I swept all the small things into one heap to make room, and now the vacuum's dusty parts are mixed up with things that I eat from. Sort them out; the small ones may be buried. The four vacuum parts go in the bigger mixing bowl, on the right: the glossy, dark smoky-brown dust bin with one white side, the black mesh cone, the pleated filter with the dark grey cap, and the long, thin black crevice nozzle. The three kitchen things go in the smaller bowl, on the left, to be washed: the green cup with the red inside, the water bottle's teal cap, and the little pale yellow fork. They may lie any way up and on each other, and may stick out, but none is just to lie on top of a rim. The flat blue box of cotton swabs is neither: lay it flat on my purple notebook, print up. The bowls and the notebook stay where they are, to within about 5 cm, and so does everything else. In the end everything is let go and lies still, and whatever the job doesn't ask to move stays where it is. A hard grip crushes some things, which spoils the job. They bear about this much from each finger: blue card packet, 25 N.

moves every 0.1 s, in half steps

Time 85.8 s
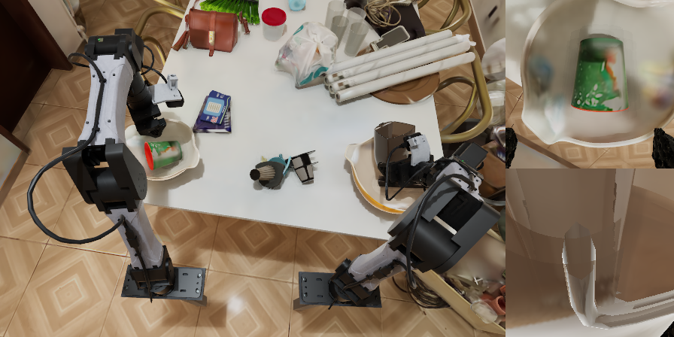C563 R605691353473569567594503535089 L437666367499600508543508410090

R502492508508500498490
R501492504
R500494500
R499496498
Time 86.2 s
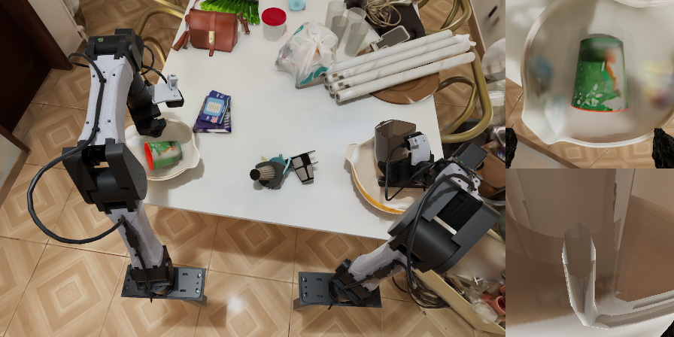C563 R605691354473567569594502535089 L437666367499600508543508410090

R499496498
R499496498
R502496499
R502496499
R502496499
R502496499
R502496499
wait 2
R501506498
R503512495
R502514493
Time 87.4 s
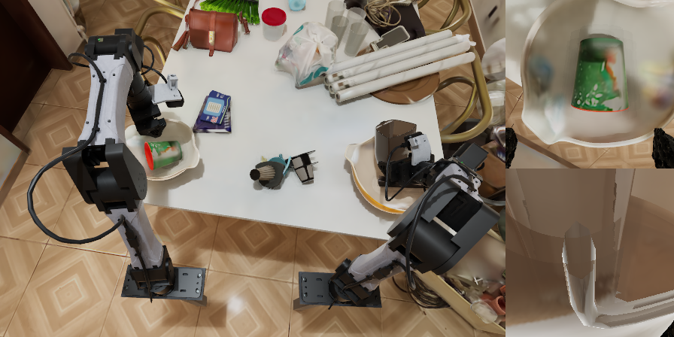C563 R605691353473567569594501535088 L437666367499600508543508410090

R502518493
R503520495
R503518497
R503520497
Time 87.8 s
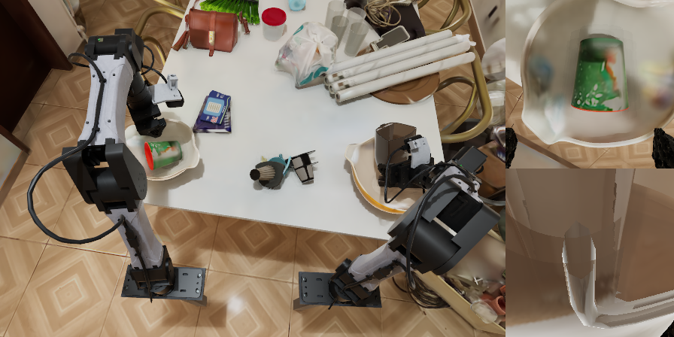C563 R605692352474567569594502534088 L437666367499600508543508410090

R503524497
R503524497
R501526496
R501530496
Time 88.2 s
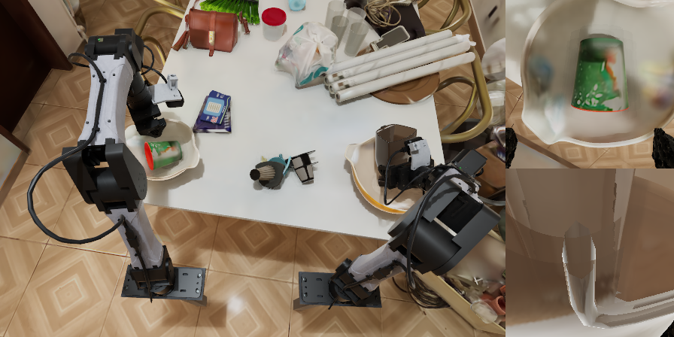C563 R606693351475567570594501533088 L437666367499600508543508410090

R501530496
R501532496
R501534496
R498536494
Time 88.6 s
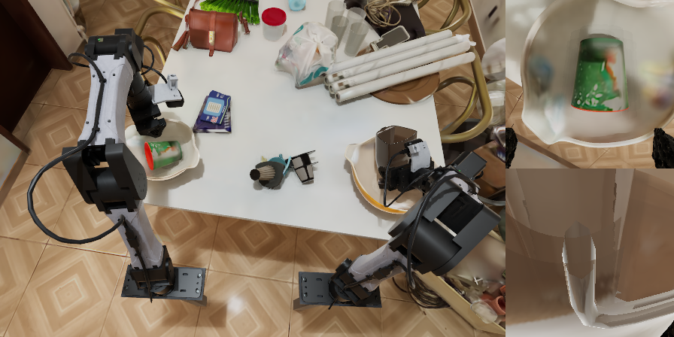C563 R607694351476566571594500533088 L437666367499600508543508410090

R498540494497494503490
R498542494497494503490
R498542494497496503490
R498542492
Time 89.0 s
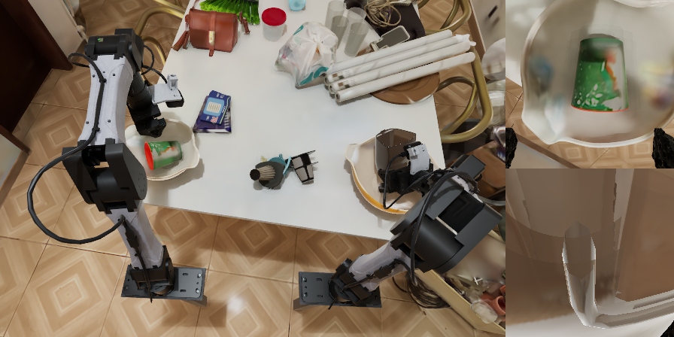C563 R607697350475567570594500533088 L437666367499600508543508410090

R498542492
R498540494
R498540494499494502490
R496544493497496503490
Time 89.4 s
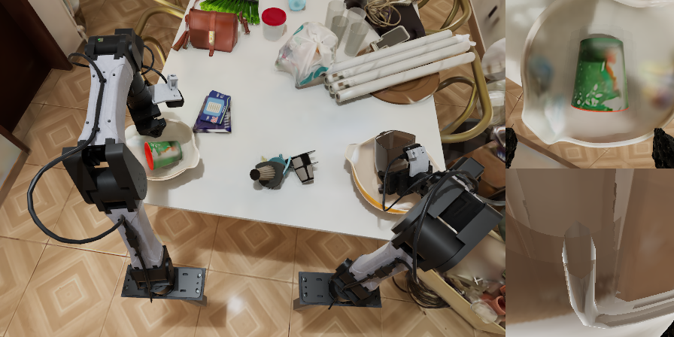C563 R608698350476566571594498534088 L437666367499600508543508410090

R495544491495496505490
R495544489493498506514
R494542487491498507507
R492540488492500508505
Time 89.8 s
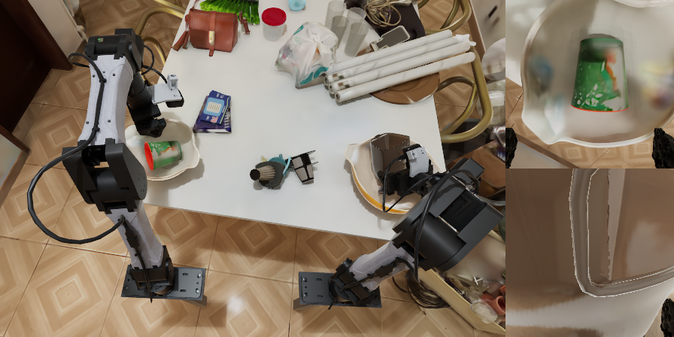C563 R608698350476565572594497535093 L437666367499600508543508410090

R492542488490500509500
R490542488490498507500
R492536488490500507500
R495522491492500502500
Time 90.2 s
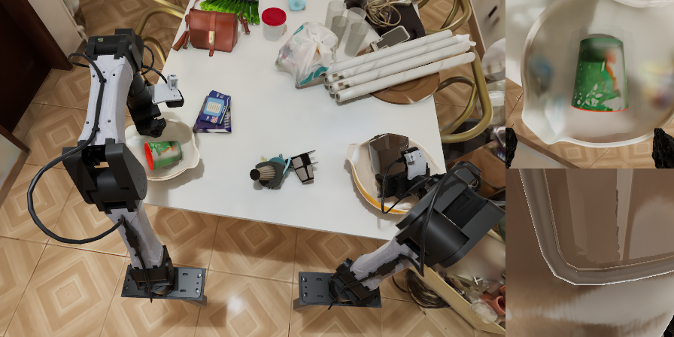C563 R607702349474566571594500535093 L437666367499600508543508410090

R496514493
R496514493
R500500500500500500500
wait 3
R509476473
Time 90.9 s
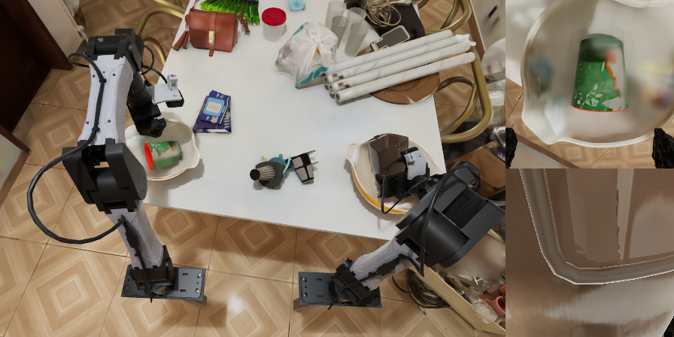C563 R607702349474566571593499536093 L437666367499600508543508410090

R518450445
R521406440
R519368447
R505342474
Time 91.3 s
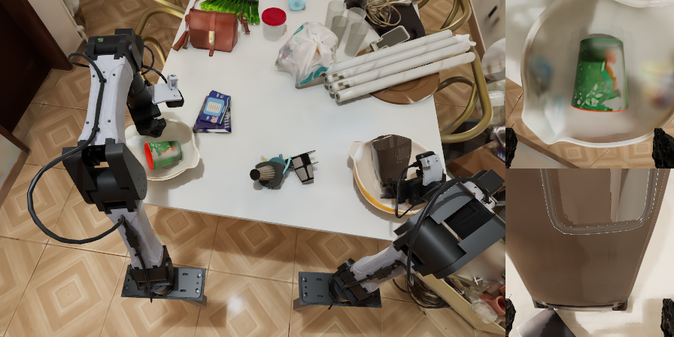C563 R612695342475566571594500533093 L437666367499600508543508410090

R487330491501494498500
R458342497499482496492
R432358496497474497492
R408404497494462493483
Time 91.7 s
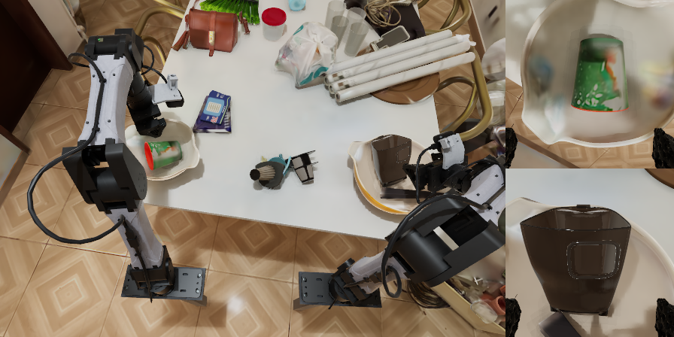C563 R611672343473566570592497539083 L437666367499600508543508410090

R389444497492452492483
R385470497492448488485
R391476497494448485493
R400474499499448482500
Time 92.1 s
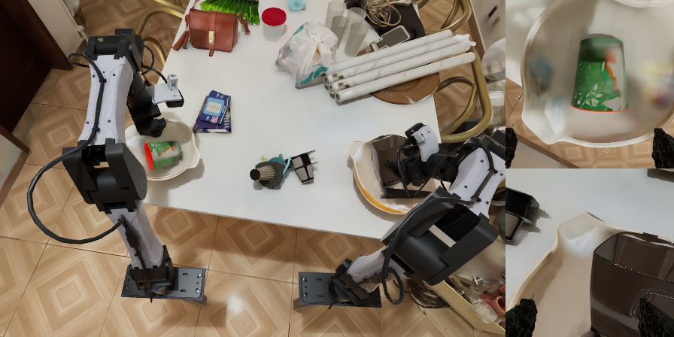C563 R594671344457571556579499561066 L437666367499600508543508410090

R404472500501448481500
R407472501503448481500
R407470501505448480500
R409472502505448480500
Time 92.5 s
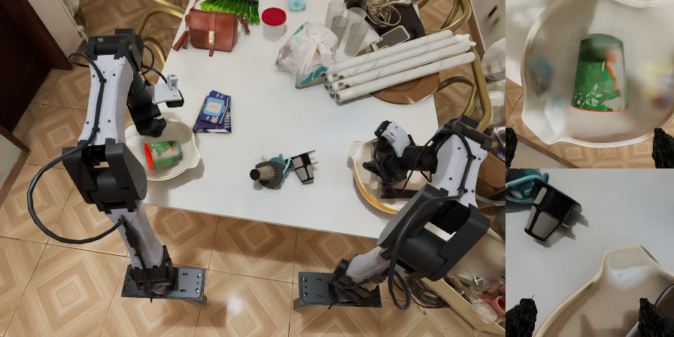C563 R579673346448574542559496581066 L437666367499600508543508410090

R411472502505448482500
R415474501505448482500
R415478501504448484500
R415484501503448487500
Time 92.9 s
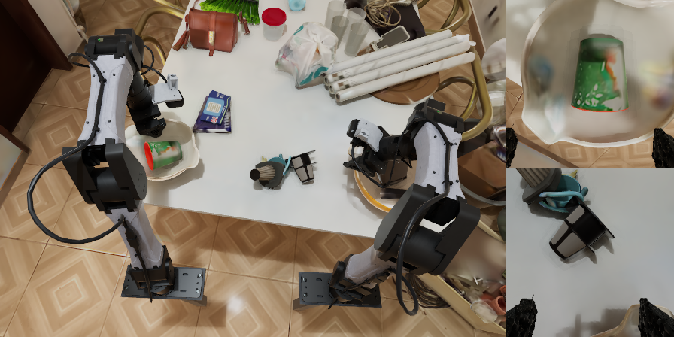C563 R565672347444578528534491593066 L437666367499600508543508410090

R418488502501448487500
R419490502501448487500
R419488502501448487500
R419488500501450489500
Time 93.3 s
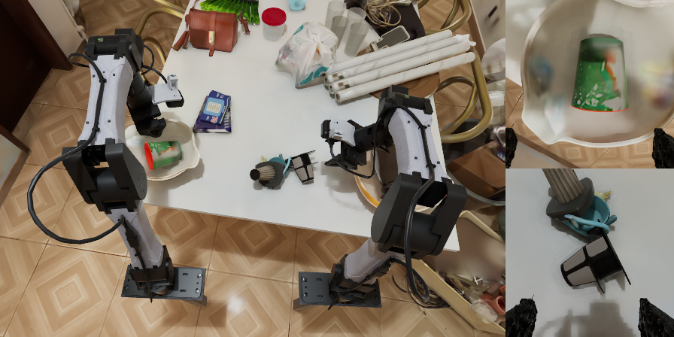C563 R551674350443581513507490599066 L437666367499600508543508410090

R418488498501450489500
R420488497501448489500
R422488497501448489500
R424488496501448489500
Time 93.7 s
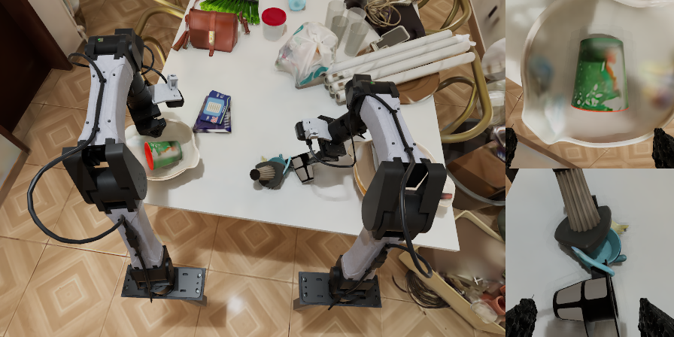C563 R537676352445584498480489597066 L437666367499600508543508410090

R428488493502450491500
R450486491500464494500
R459486488498468494500
R463484487498470494500
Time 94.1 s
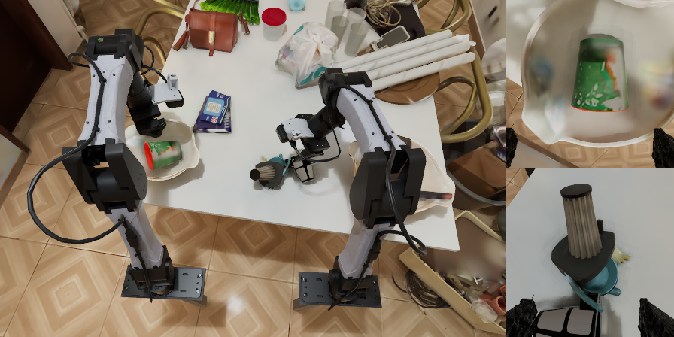C563 R528677353449585489461489592066 L437666367499600508543508410090

R462484490498470494500
R463484485498472494500
R477482484496480495500
R485480483497484497500
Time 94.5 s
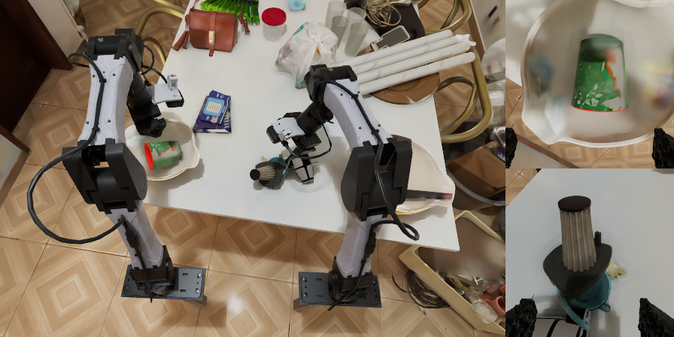C563 R523678354452586484451489587066 L437666367499600508543508410090

R486480485497486497500
R481482484497484497500
R477482486497484497500
R479484485497484497500
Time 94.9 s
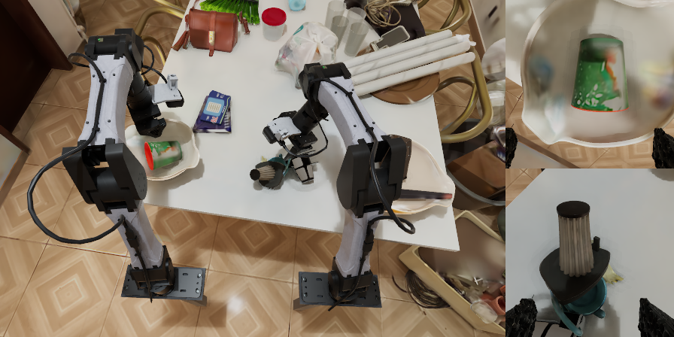C563 R520678354453586481446489584066 L437666367499600508543508410090

R481482484497484497500
R487482485497488497500
R493480483497490497500
R497480482497494497500
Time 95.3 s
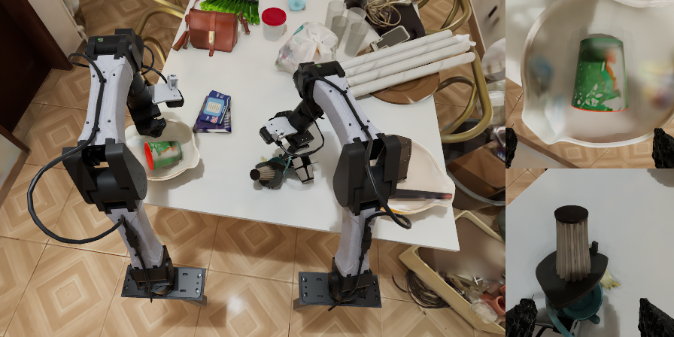C563 R519678354455587479443490582066 L437666367499600508543508410090

R498480484497494497500
R498480484498494499500
R498480484498494499500
R498484484
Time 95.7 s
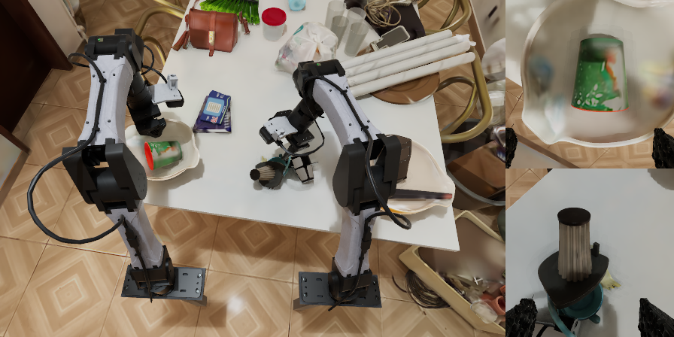C563 R519677353455587479442490581066 L437666367499600508543508410090

R499488488
R500492492
R501494498
hold
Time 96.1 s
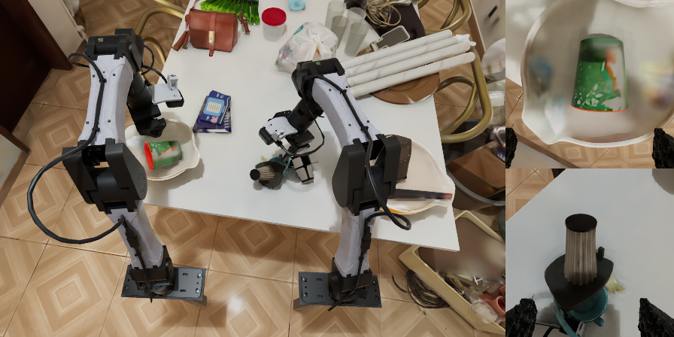C563 R519676352456587477441492580066 L437666367499600508543508410090

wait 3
R487524491495502497500
R474548480488502493500
R468560476485502492500
R467572480490504492500
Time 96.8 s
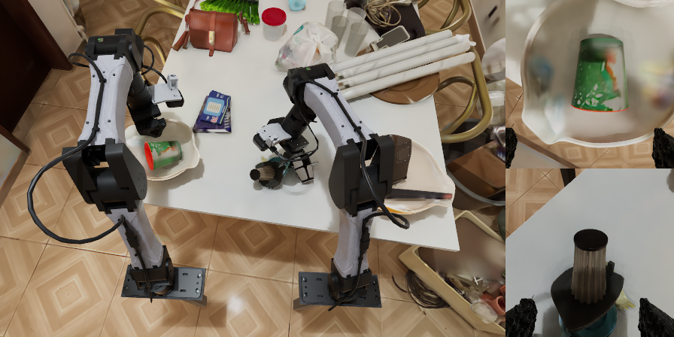C563 R516679348459586472439496579066 L437666367499600508543508410090

R472576489495506495500
R478574496497508497500
R483554505502508499500
R482544509504508501500
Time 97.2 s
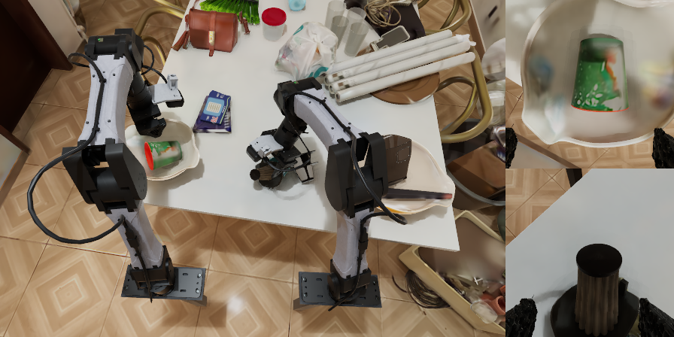C563 R512688345461586468439501579066 L437666367499600508543508410090

R483542507504506501500
R484540502502506501500
R486532502
R487528504502506501500
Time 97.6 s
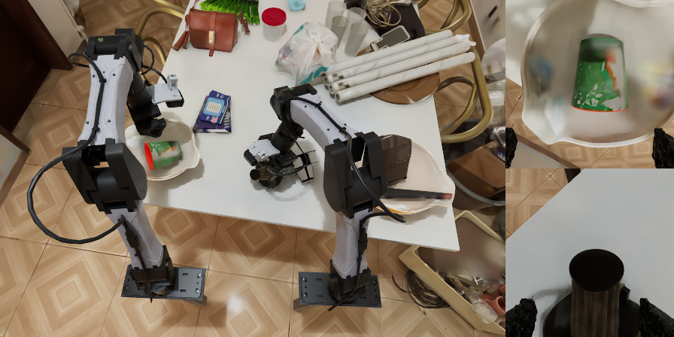C563 R511692344461587468439501579066 L437666367499600508543508410090

R487528504502506501500
R488526503
R490526501
R490528501
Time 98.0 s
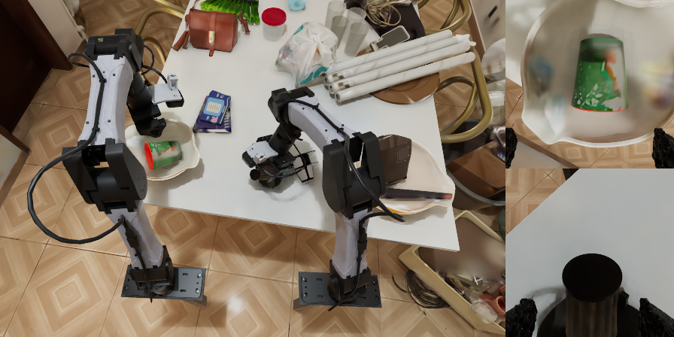C563 R509694344461587469439501579066 L437666367499600508543508410090

R490526501
R492520500
R492516502
R494516502
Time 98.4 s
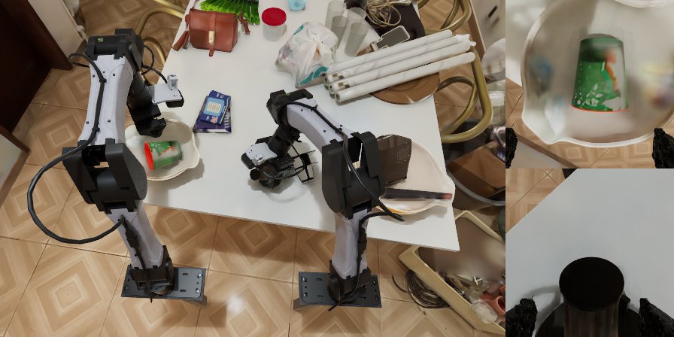C563 R509695344461587469439501579066 L437666367499600508543508410090

R494514502
R494514502501506502492
R494510502501504502492
R495504504501502502484
